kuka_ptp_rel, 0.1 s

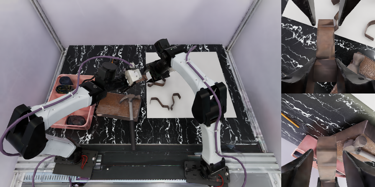R joints 29 125 117 -61 -11 88, 409 2 147, 22 35 -91, -79 -48 -37, 47. L joints -31 81 53 -1 14 33, 353 73 177, 61 -64 -47, -79 -48 -38, 30. Camera -107 -28 852, 50 7 -86, 11 -99 -1

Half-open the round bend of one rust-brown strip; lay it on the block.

R: PTP_REL {A1 -0.07, A2 0.01, A3 0.05, A4 -0.03, A5 -0.04, A6 -0.09}
R: GRIP(47.8)
L: PTP_REL {A1 -0.03, A2 -0.05, A3 0.05, A4 -0.10, A5 -0.02, A6 -0.02}
L: GRIP(0.0)
